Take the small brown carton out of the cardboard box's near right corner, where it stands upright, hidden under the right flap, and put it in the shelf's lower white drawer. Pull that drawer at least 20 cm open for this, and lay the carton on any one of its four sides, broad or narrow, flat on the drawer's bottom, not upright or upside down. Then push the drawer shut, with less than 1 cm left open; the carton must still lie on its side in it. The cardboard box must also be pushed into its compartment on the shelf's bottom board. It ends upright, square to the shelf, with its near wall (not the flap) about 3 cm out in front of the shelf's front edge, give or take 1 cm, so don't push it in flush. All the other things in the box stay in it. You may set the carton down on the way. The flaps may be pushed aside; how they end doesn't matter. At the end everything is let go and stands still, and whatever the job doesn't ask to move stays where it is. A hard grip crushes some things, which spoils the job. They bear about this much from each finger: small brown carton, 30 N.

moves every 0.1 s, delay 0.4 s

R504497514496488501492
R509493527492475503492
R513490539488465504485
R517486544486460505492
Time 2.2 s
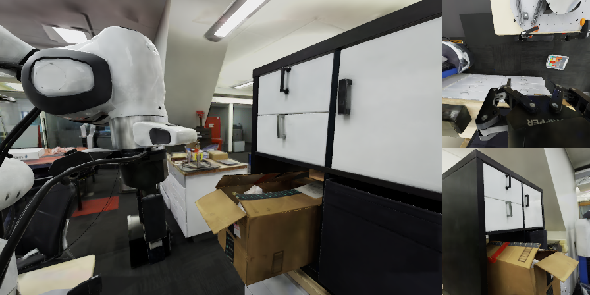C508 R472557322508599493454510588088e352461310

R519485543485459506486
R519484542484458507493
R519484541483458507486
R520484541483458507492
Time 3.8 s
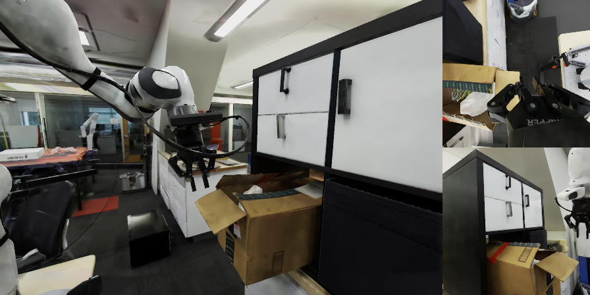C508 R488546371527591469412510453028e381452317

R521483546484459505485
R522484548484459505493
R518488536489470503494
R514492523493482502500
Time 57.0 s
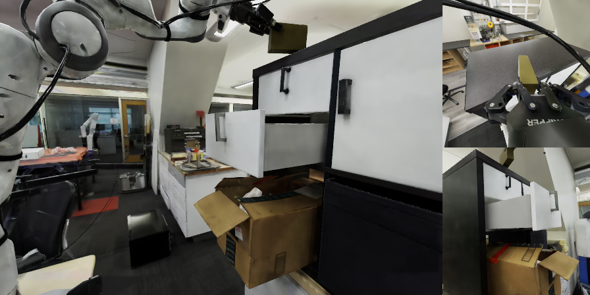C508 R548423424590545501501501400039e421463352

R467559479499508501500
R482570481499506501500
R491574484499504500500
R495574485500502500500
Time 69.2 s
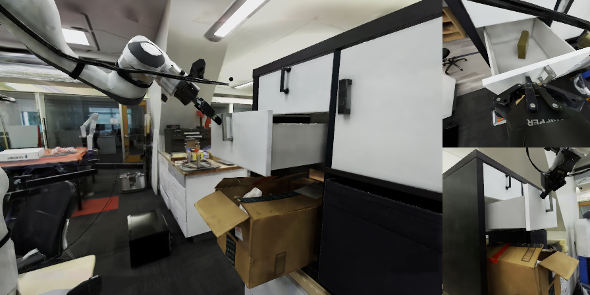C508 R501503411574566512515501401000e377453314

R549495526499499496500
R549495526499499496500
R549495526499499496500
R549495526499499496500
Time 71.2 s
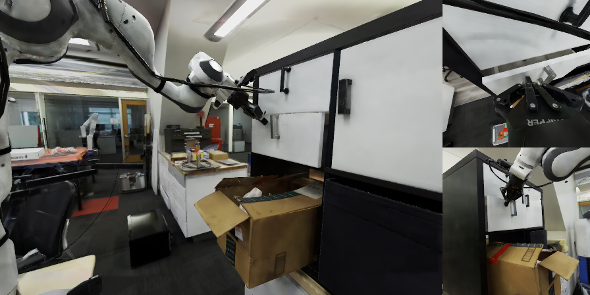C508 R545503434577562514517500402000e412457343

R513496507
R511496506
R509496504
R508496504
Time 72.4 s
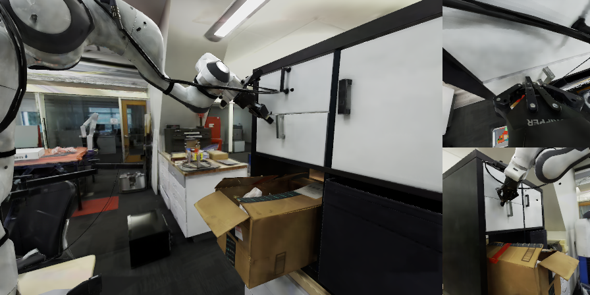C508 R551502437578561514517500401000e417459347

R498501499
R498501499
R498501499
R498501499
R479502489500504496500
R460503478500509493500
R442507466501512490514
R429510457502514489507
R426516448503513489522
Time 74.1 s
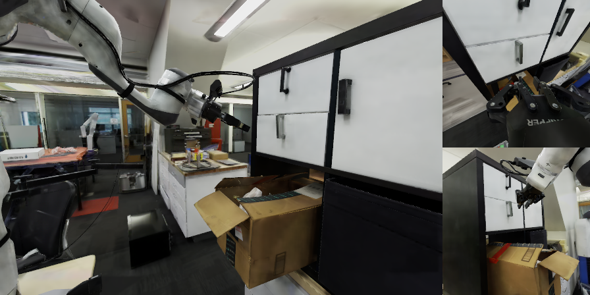C508 R524510419590543495497497400039e395452332

R462551461483490499508
R469549467482488501512
R475547473481486503506
R478546478481485505505
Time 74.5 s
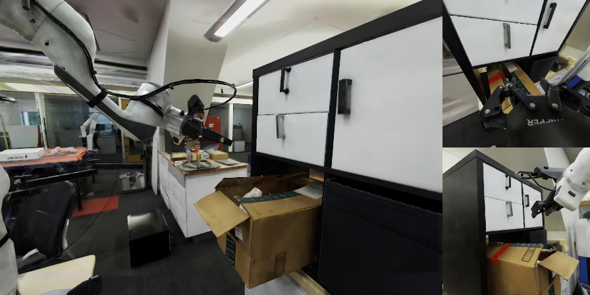C508 R510522407593536492497486401069e386451325

R480545480480484506500
R481546481480484507505
R481547481480484507505
R481548481480484508505
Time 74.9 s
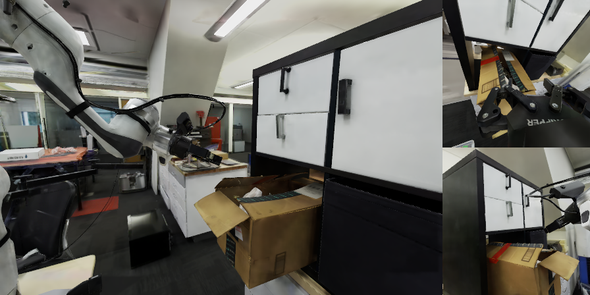C508 R502537398593535494507467406082e382451322

R481550482480485508500
R485538487486489507500
R489527491492493506500
R492516496497495504500
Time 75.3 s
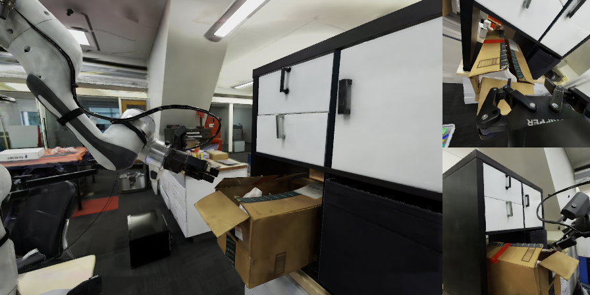C508 R499549394592539499521448417087e383451322

R493511497499496504500
R493509497500497503500
R493509497500497504500
R494508496500498503500
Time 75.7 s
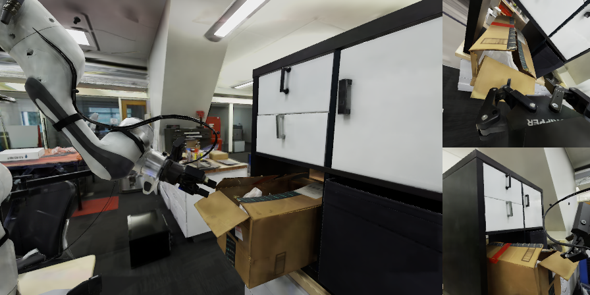C508 R496557390591542501530438427088e384451323

R495505497
R497501498
R498498500
R498497500
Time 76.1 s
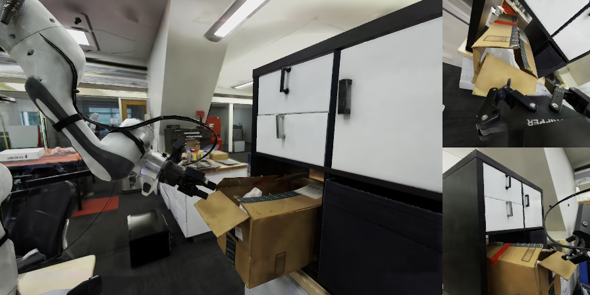C508 R496559390590544502533438429088e384451323

R499497500
R499497500
R499498500
hold
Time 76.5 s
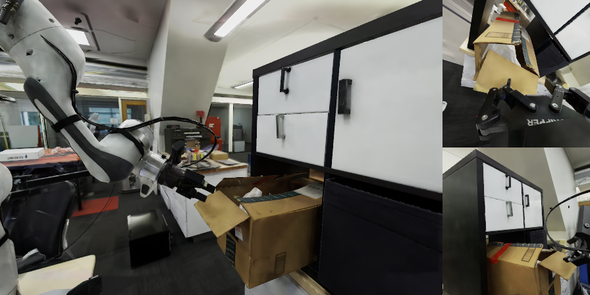C508 R495560390589546503534438429088e384451323

hold
hold
hold
hold
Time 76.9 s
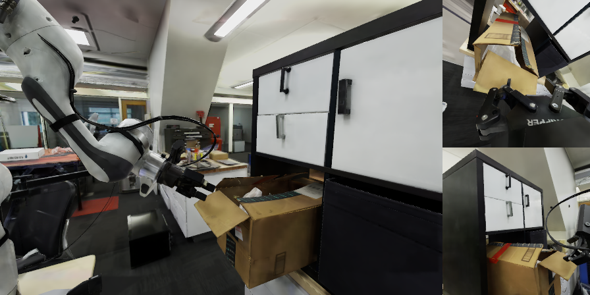C508 R495560390589545503534439429088e384451323

R500516501500499499500
R501530502500499498500
R502538502500499497500
R504547503500500496500
R505551505500500496500
R505548507501500496500
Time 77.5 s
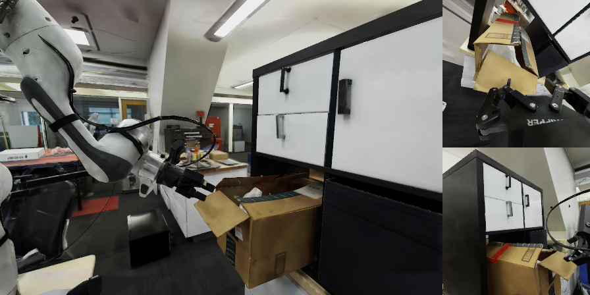C508 R494560389589545504534438429088e384451323

R505550509501499496500
R507551510501499495500
R508547511502499496500
R517544516502499497500
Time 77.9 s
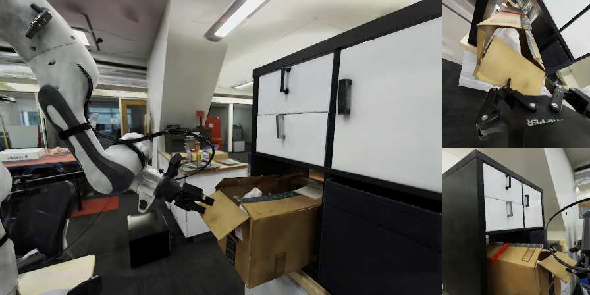C508 R494572388590543505534436431088e392451330

R526540521502499497500
R535529524502500497500
R540521525503501498500
R541512521503501499500
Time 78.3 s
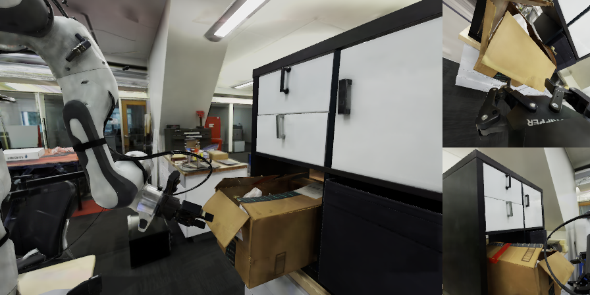C508 R494584388592540505533434433088e403454339

R540504518503501499500
R536499515
R534496514
R536493516
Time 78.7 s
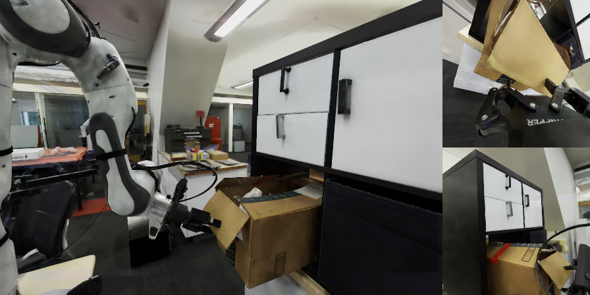C508 R500590392592538506532433433088e412458347

R540491518
R542494518
R542498518
R541502517
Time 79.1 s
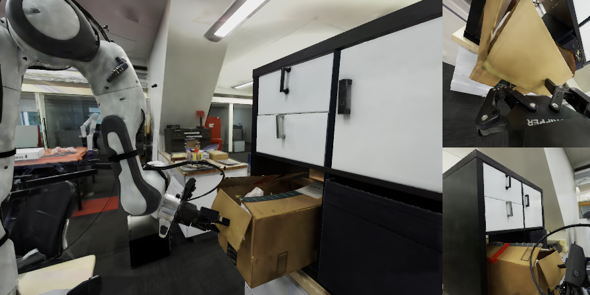C508 R507589394593537506531433433088e416460348

R541504518
R541504517
R541503517
R543501518
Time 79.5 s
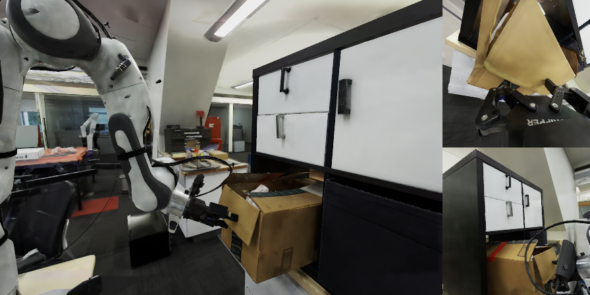C508 R514587396593537506531433432088e417460348

R543500518
R543500518
R543500519
R543500519
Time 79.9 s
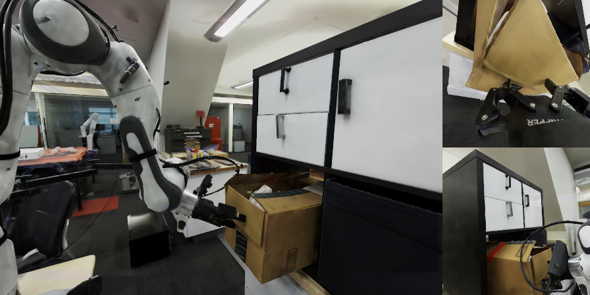C508 R521588398592538506532434432088e421462350

R543500519
R543500519
R543500519
R543500519
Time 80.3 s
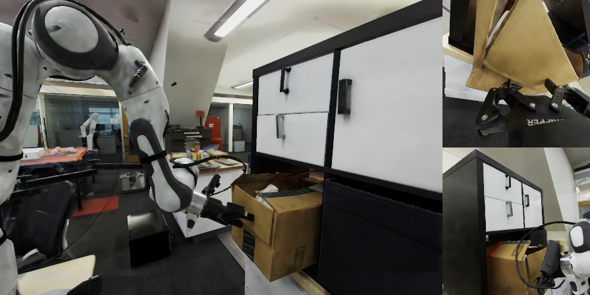C508 R528588400592538506532434432088e425465351

R543500519
R543501519
R543501519
R544501519
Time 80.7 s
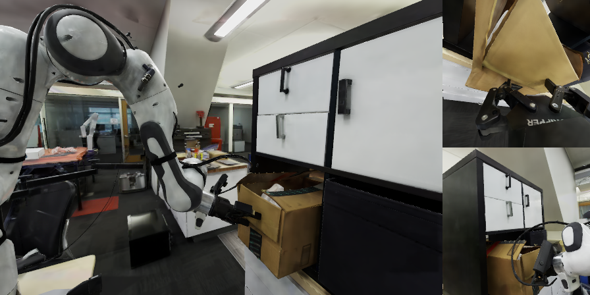C508 R534589403592539506532434432088e429467353

R544501519
R544502519
R542503519
R539503518
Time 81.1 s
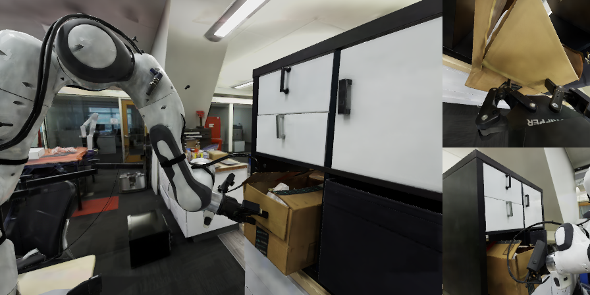C508 R541589406592539506532434432088e432470354

R535503516
R532503514
R529503513
R528502513
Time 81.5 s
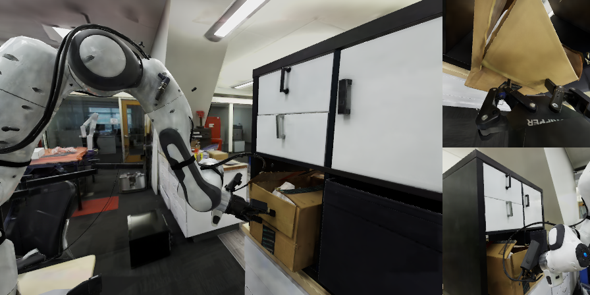C508 R548589409592538507532434433088e436474355

R527502512
R527502512
R524502511
R521501509
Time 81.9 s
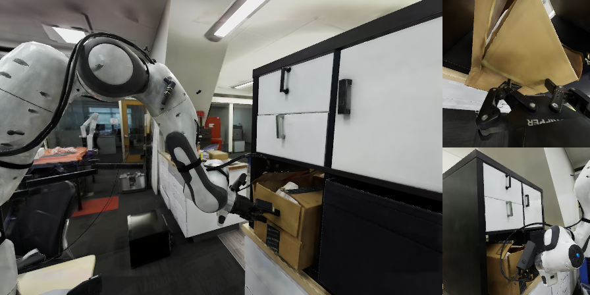C508 R552590411592538507532433433088e438477357

R519501508
R517500507
R517500507
R517500507
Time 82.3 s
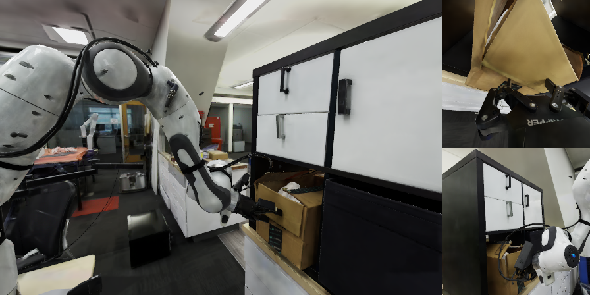C508 R554591412592538507532433433088e440478357

R516500507
R516500507
R516500507
R516500507
R516500506
R513499505
R510499504
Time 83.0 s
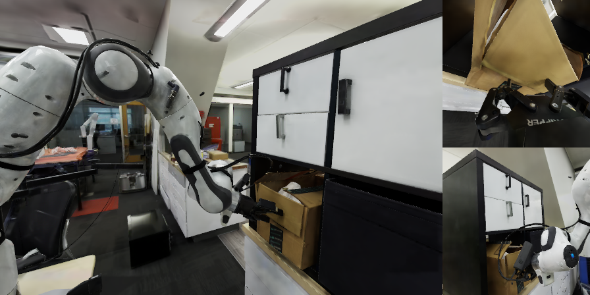C508 R555591413592538507532433433088e440479357

R508499504
R507499503
R505499503
R503499502
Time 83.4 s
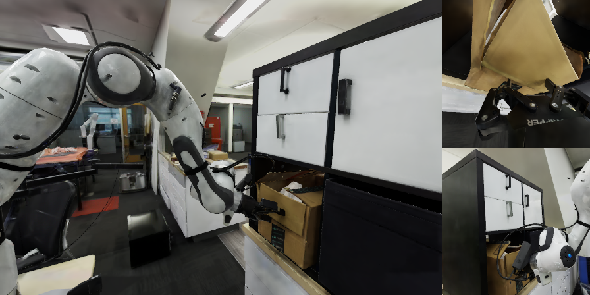C508 R557591413592538507532434432088e441480358

R502499502
R501499501
hold
hold
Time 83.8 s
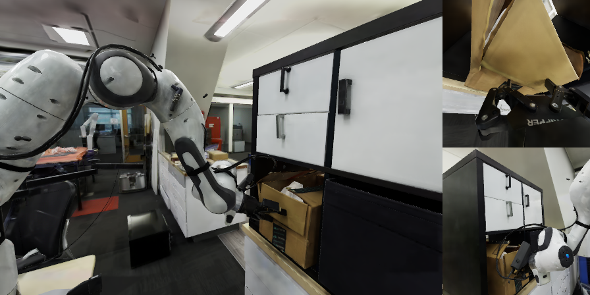C508 R559591414592537507532434432088e442481358

hold
hold
hold
hold
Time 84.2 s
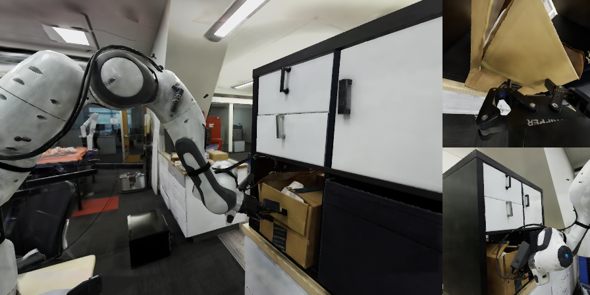C508 R559591414592537507531434431088e442481358

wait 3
R487498494
R475497487
R459493480
R445490472
R431479466
R422470462
R416463459
R412460457
R428470463
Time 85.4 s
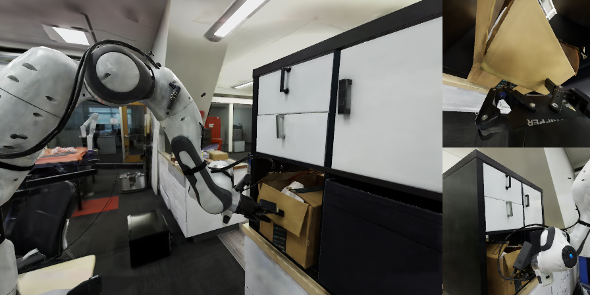C508 R554591412592538506531434432088e439478356

R446481470
R463492476
R473500481
R478504485
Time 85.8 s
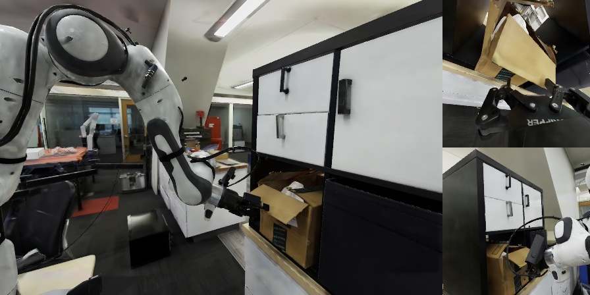C508 R539581406592538507532434432088e429467351

R479505486
R480505488
R482505490
R487505491
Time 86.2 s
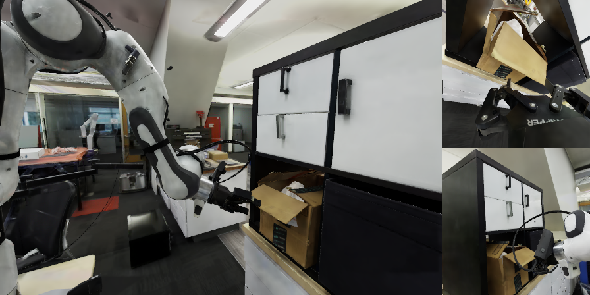C508 R532577402592537507532434432088e422461347

R493504493
R498503496
R501502499
R502502501
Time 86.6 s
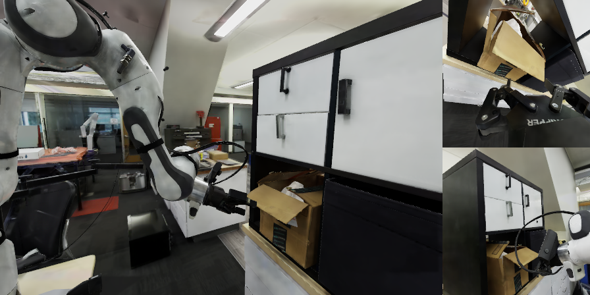C508 R528577400593536507531435431088e420460346

R502502502
R502502503
R502502503
R502502502
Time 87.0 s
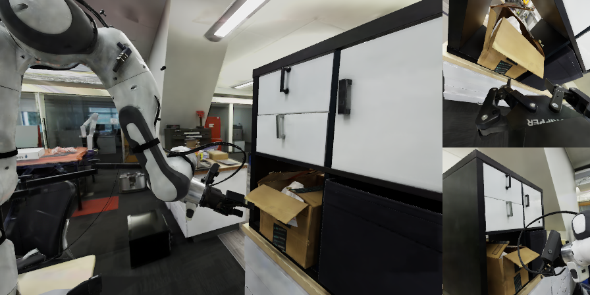C508 R527578398593537506531434431088e418460346

R502502502
R502502502
R502502502
R502502502
R502502502
R502502502
R502502502
R501502501
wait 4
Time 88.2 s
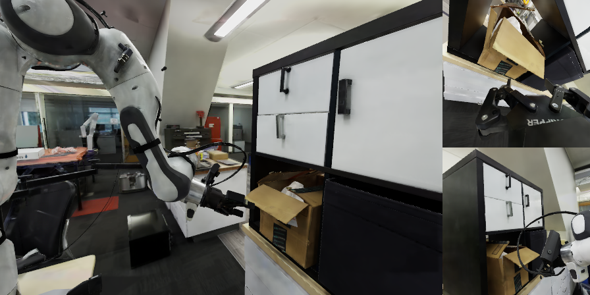C508 R527578399593537506531434431088e419460346

hold
hold
hold
hold
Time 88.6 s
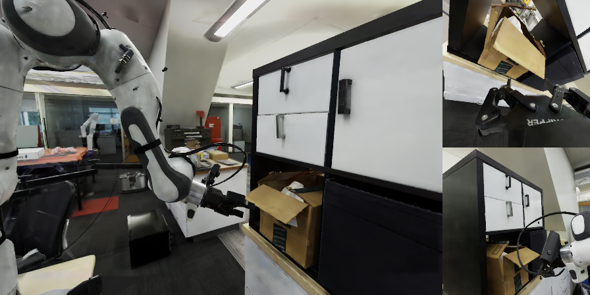C508 R527578399593537507531434431088e419460346

done
